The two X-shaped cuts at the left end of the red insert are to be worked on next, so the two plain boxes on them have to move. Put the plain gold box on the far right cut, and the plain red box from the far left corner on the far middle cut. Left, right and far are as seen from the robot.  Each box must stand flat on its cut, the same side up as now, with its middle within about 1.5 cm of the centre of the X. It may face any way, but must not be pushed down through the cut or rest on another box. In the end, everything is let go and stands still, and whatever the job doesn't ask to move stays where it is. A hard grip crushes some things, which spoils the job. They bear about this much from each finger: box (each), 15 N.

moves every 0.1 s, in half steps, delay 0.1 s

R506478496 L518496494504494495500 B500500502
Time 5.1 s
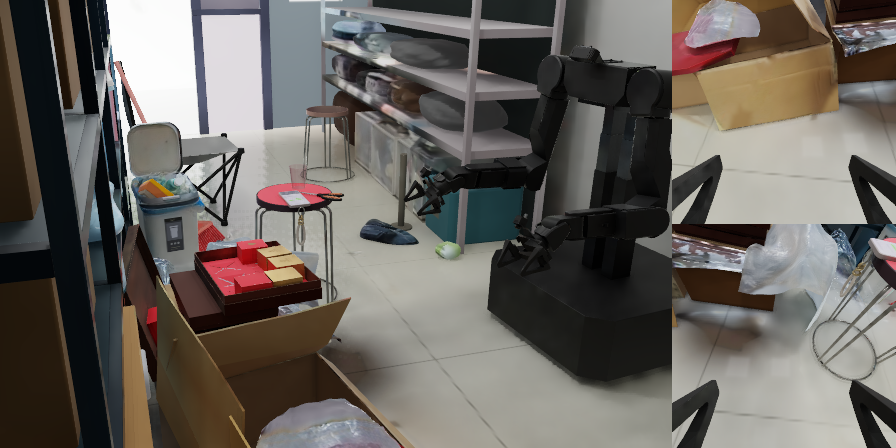C521 R563685786418552477463482591099e670664835 L617686656425552459461516591100e728664696

R510454491 L539490486510486491500
R515422485498500506500 L552474481513480490500
R519398480496498509500 L560468476514476488500
R517412481496498509500 L544470484511482494500
R519414482496498509500 L542466488511484494500
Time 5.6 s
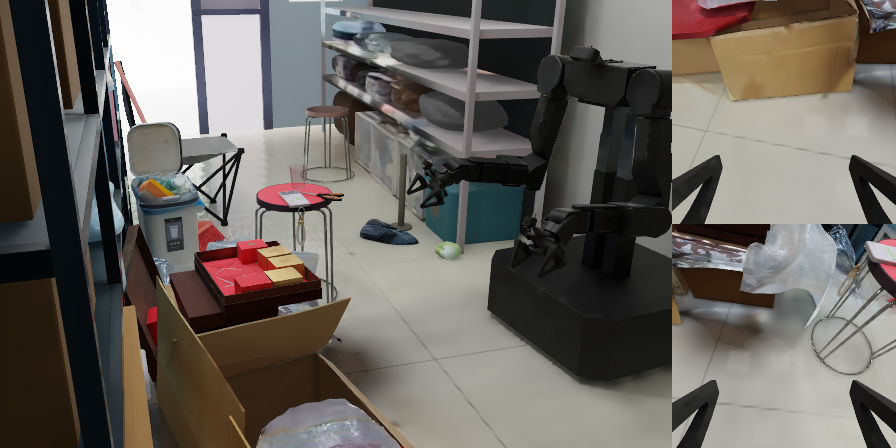C521 R566677785419555479463482591099e670664835 L627685652438565455452513586100e730665697

R524412480497500507500 L553468488515480489500
R520414478496498509500 L543466486510482496500
R520406474495498511500 L543458486511480494500
R523394477496500509500 L554456486517476486500
R523382473495498511500 L547438481515474489500
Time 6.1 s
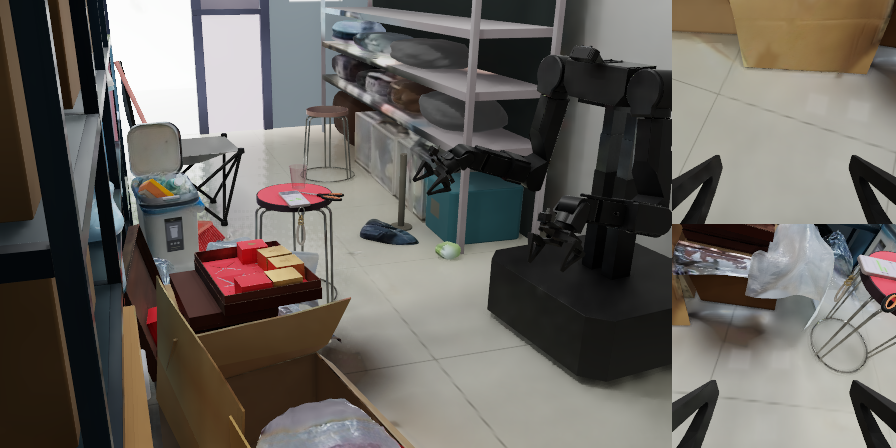C521 R571665783421557479463481591099e670664834 L640680650456578456439510579100e731665698

R517376470494498515500 L535428478512476492500
R508410482495498513500 L514444482503486499500
R506444485495498513500 L501468487498494506500
R503468493497500507500 L503490493
R505472493497500507500 L505494493
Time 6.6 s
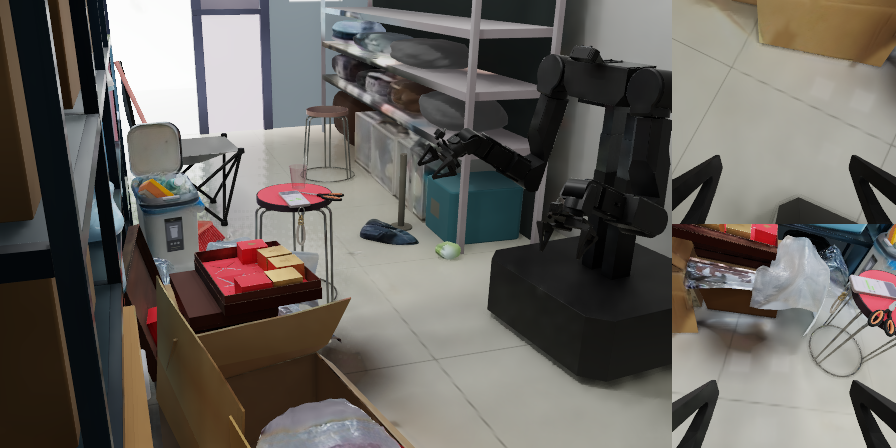C521 R573652780419555479463481591099e667664831 L645671648467584458431508572100e727664696

R503472493497500507500 L504494495
R506472492497500507500 L504494495
R503478493498500506500 L502494496
R502484496 L501496498
R498490499
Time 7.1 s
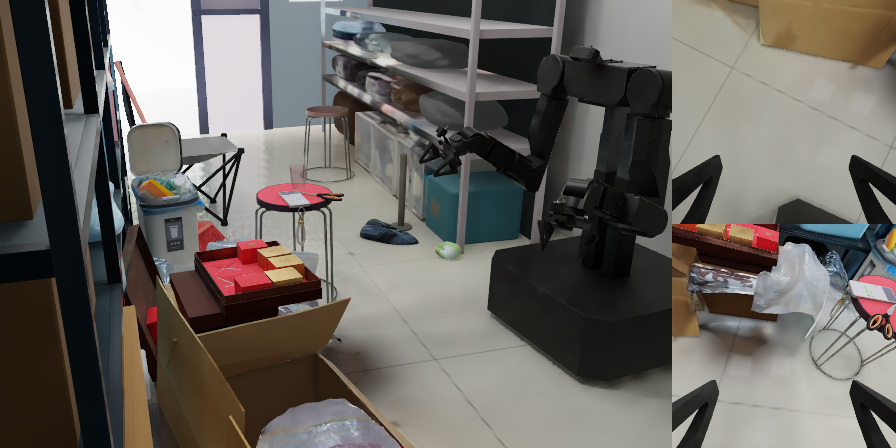C521 R574649779418553478463481591099e667665831 L646671647466584457430508571100e727664696

R498494499
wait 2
B505500498
B510500496
B515499495
B519499495
B521499494
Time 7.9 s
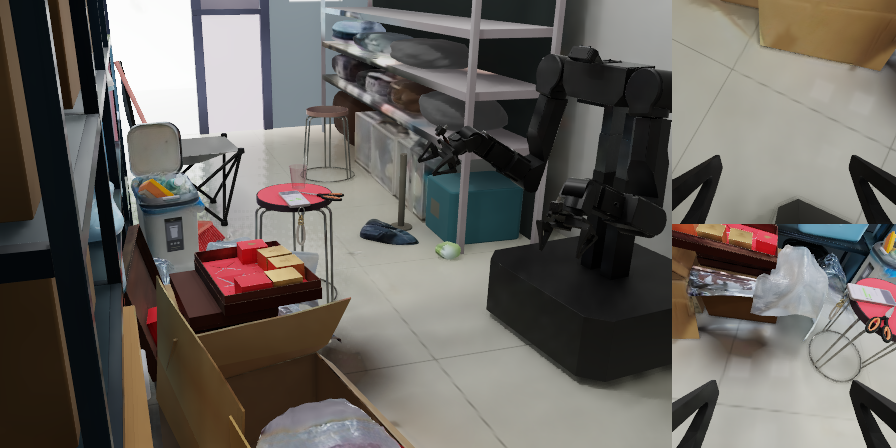C521 R572648779418552478464481591099e665664830 L644670647466584457430508571100e725664696

B521499494
B521498494
B521498494
B521498494
B521498493
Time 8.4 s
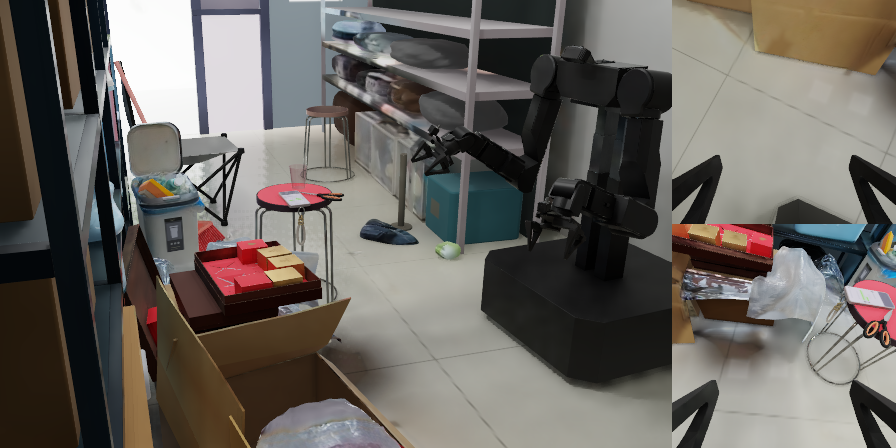C521 R567648779417552479465481592099e660664829 L636670646465584458431508572100e718664693

B521498493
B521498493
B521498494
B521498494
B521498494
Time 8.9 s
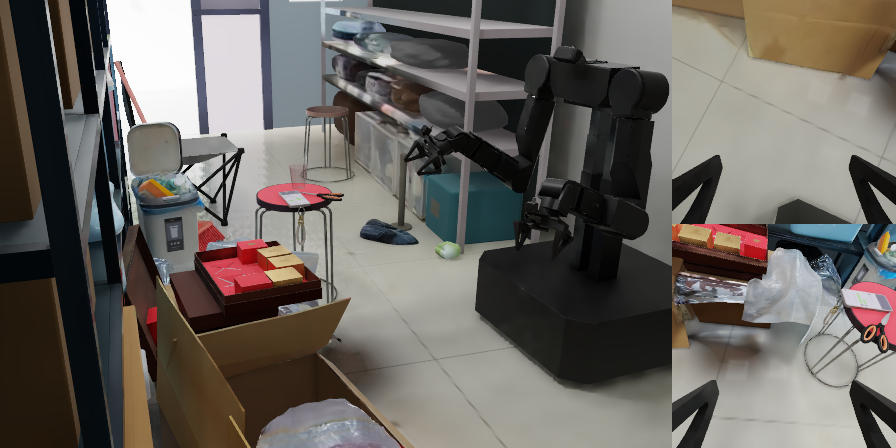C521 R561648780417552481466481592099e655664828 L628670645465584458432508573100e711664692

B521498493
B521498493
B521498494
B521497494
B521497494
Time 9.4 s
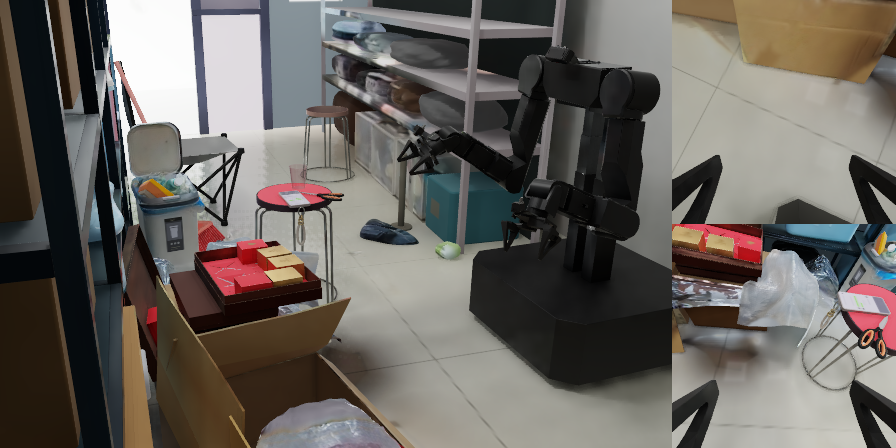C521 R555648781417552482468481593099e650664827 L620670645464584459434508574100e703664690

B521497494
B521498493
B521498493
B521498493
B521498494
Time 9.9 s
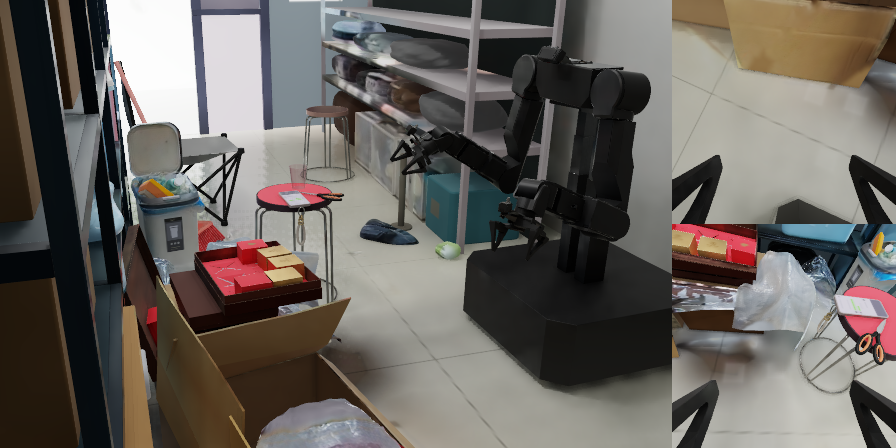C521 R549648782416552483469481593099e645664826 L612670645463584460435508575100e696664688

B521498494
B521498494
B521498494
B521498493
B521498493
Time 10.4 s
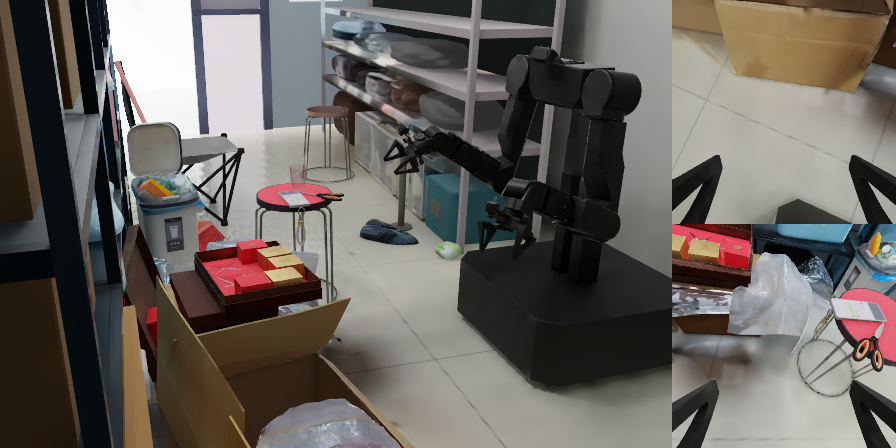C521 R543648782416552485471481594099e640664826 L604670645463584460436508576100e689664687

B521498493
B521498494
B521498494
B521498494
B521498494
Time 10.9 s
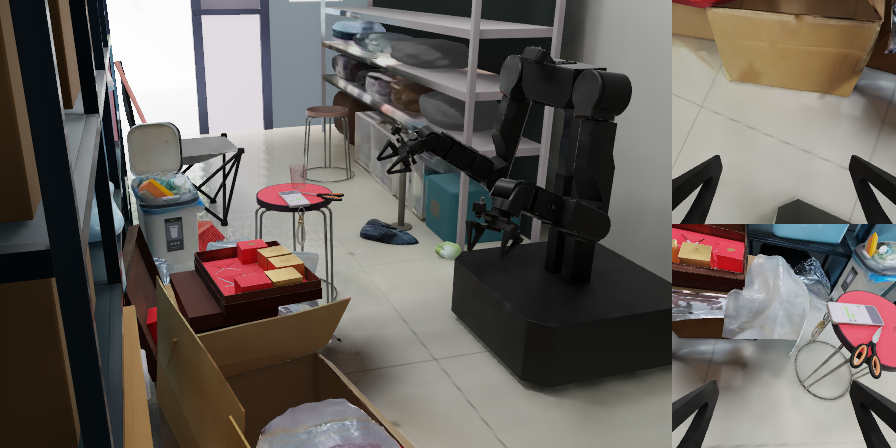C521 R537648783416552486472481594099e634664825 L596670645462584461437508577100e681664685

B521498494
B521498493
B521498493
B521498493
B521498494
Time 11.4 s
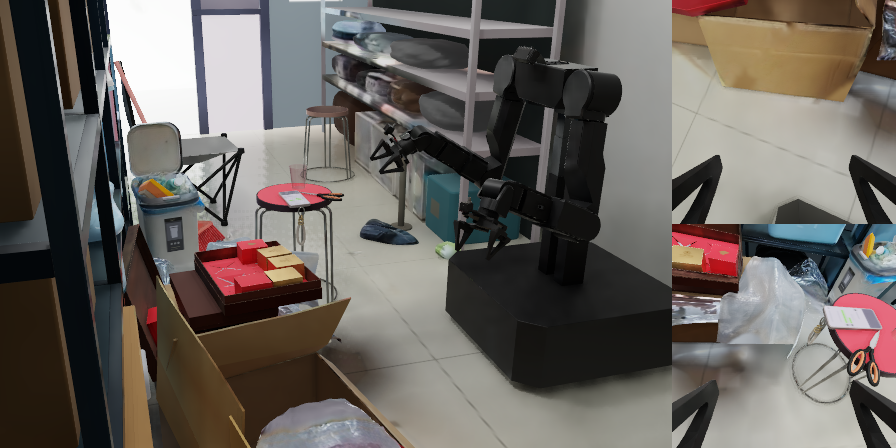C521 R531648785416552487474481595099e629664825 L587670645461584461439508579100e674664684

B521498494
B521498494
B521498493
B521498494
B521498494
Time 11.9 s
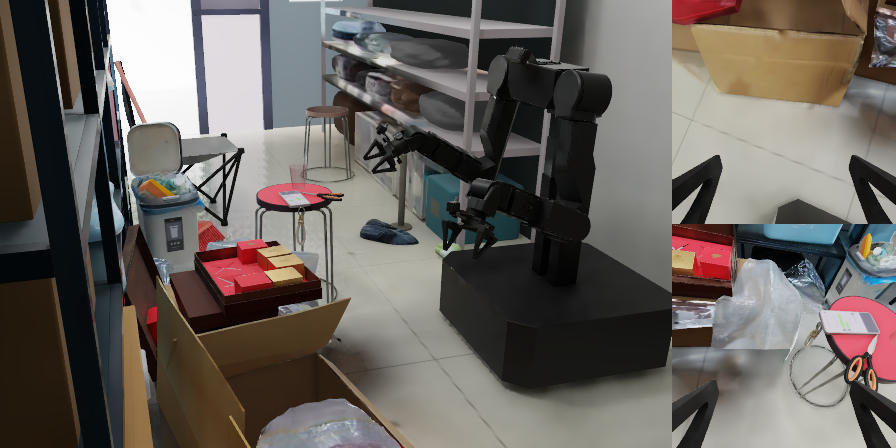C521 R525648786416552489476481595099e624664824 L579670645461584462440508579100e666664683

B521498493
B521498493
B521498494
B521498494
B521498494
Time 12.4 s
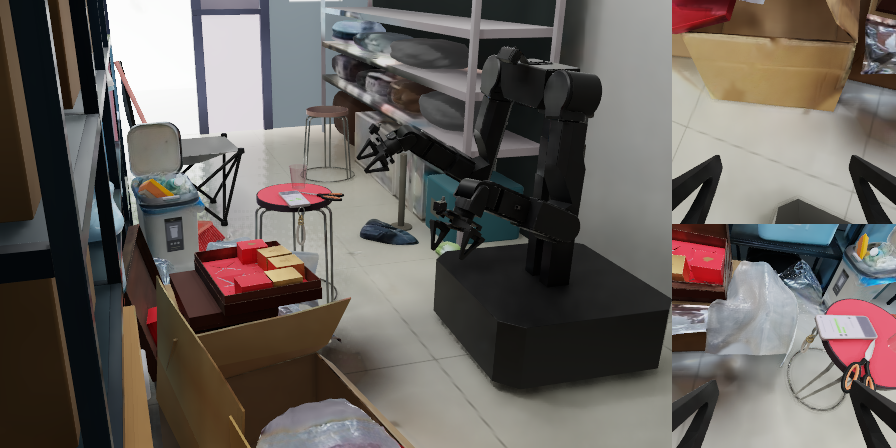C521 R520648787415552490477481595099e619664824 L571670646460584463441508580100e659664682

B521498494
B521498493
B521498493
B521498493
B522498494
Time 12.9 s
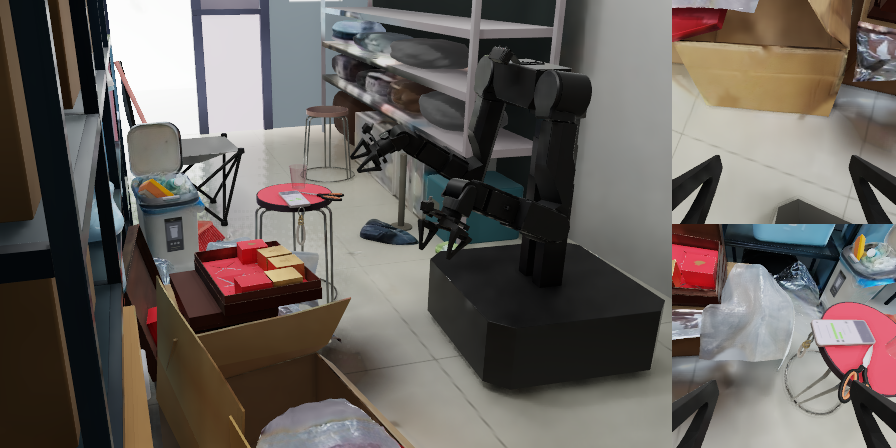C521 R514648788415552491479481596099e614664824 L563670646460584463442508581100e651664681

B522498494
B522498494
B521498494
B521498493
B521498493
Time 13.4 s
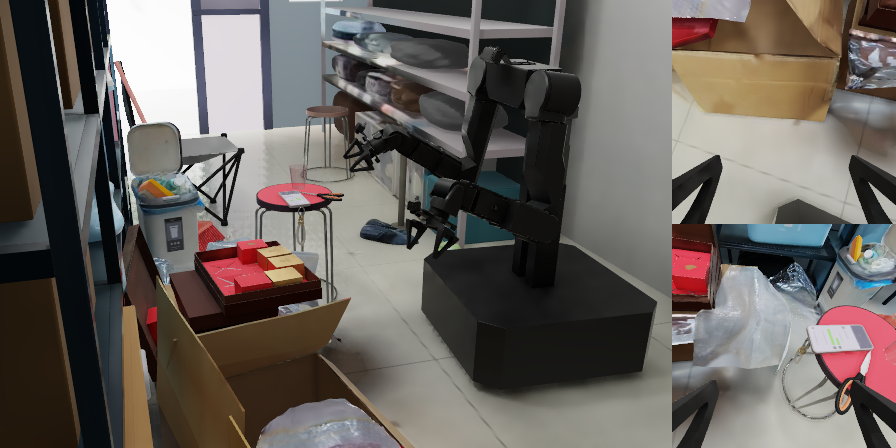C521 R508648790415552493480481596099e608664824 L555670647459584464444508582100e644664681

B521498493
B521498494
B521498494
B521498494
B521498494
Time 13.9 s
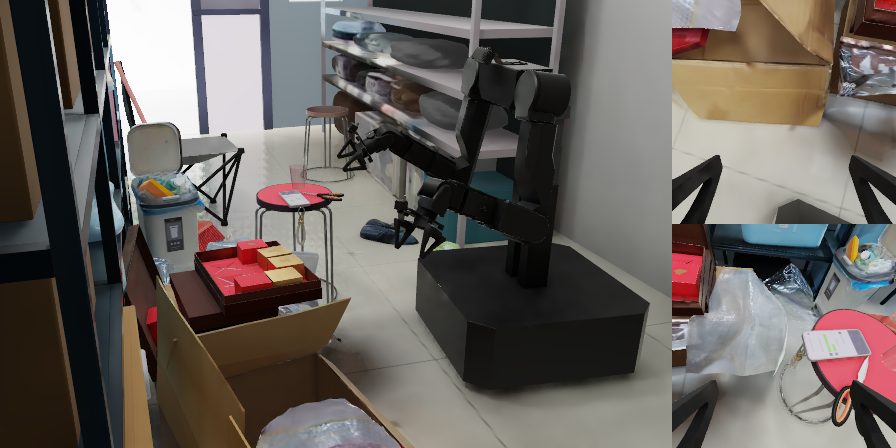C521 R502648791415552494482481596099e603664824 L547670648458584465445508583100e636664680

B521498493
B521498493
B521498494
B521498494
B521498494
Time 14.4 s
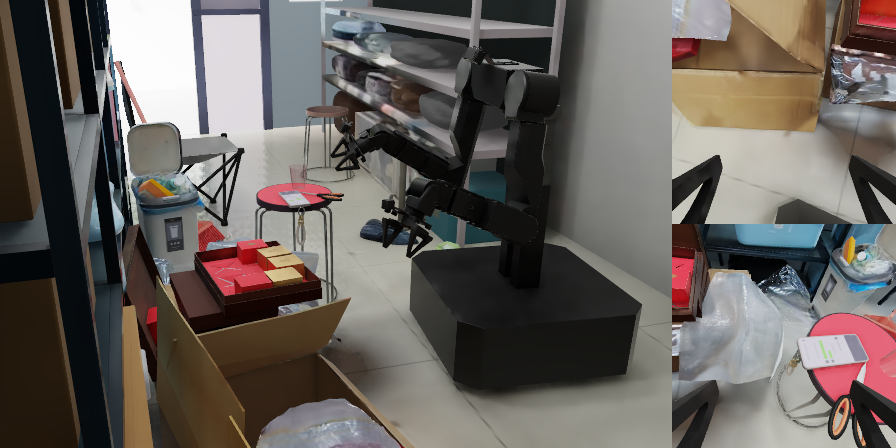C521 R496648793415552496483481597099e598664824 L539670649458584465446508584100e629664680

B521498494
B521498493
B521498493
B521498493
B521498494
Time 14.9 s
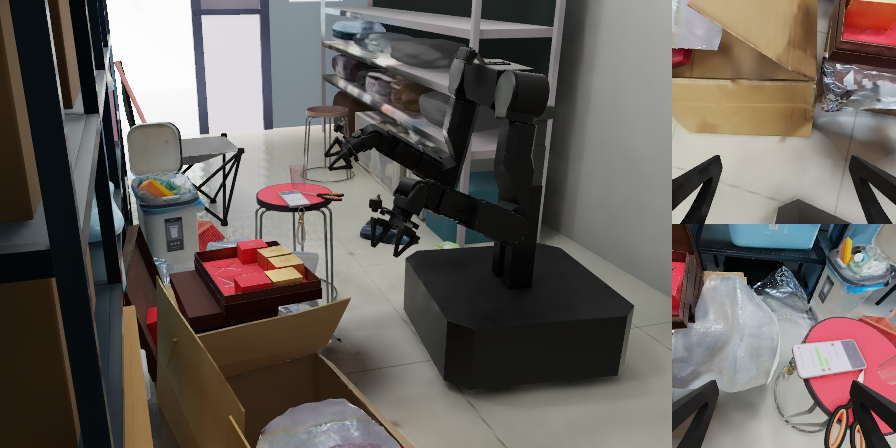C521 R491648795415552497485481597099e593664824 L531670650457584466448508585100e621664679

B521498494
B522498494
B522498494
B522498493
B521498493
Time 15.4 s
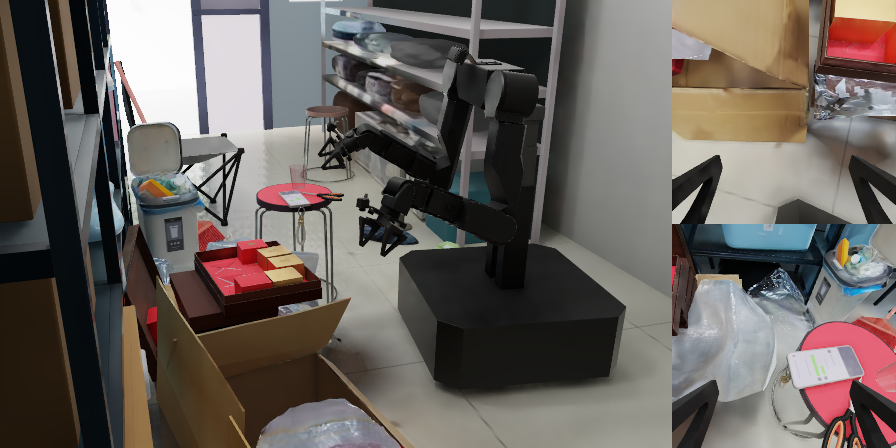C521 R485648797415552498486481597099e587664824 L523670651457584467449508586100e614664679

B521498493
B521498494
B521499494
B521499494
B521499494
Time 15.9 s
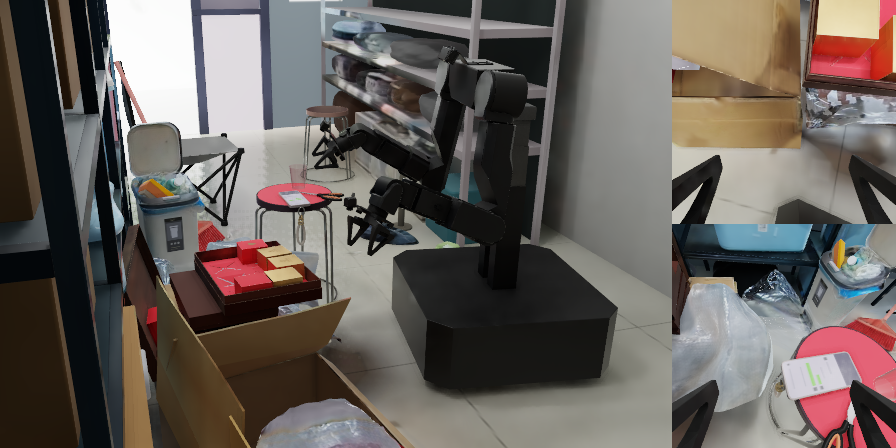C521 R479648799415552500488481597099e582664824 L515670652456584467451508587100e606664679

B521498493
B521498493
B521498493
B521498494
B521498494
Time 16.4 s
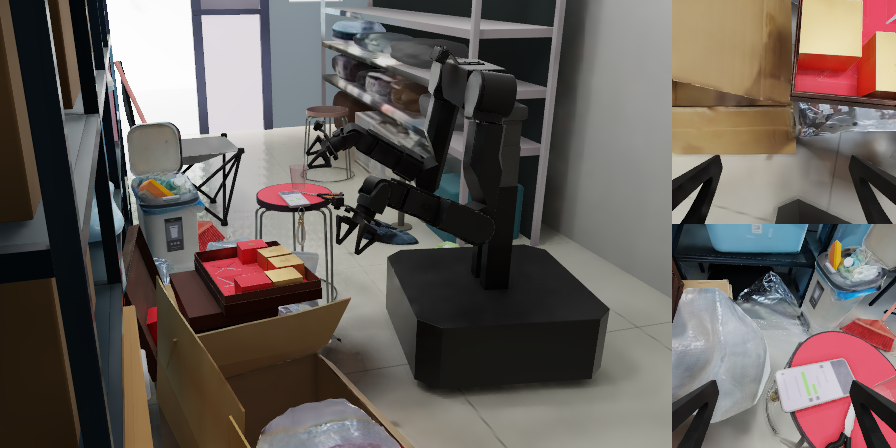C521 R474648801415552501490481598099e577664825 L507670654456584468452508587100e598664679

B521498494
B521498494
B522498493
B522498493
B522498493
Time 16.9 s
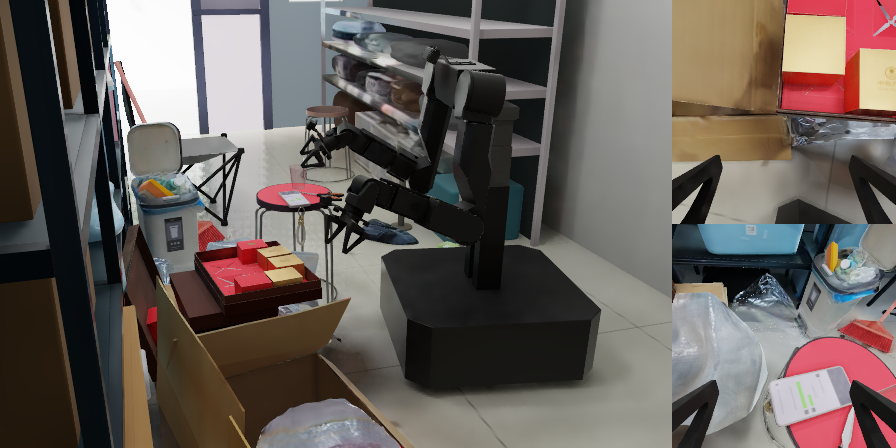C521 R468648803415552502491481598099e572664825 L499670656455584469453508588100e591664679

B521498494
B521499494
B521499494
B521499494
B521498494
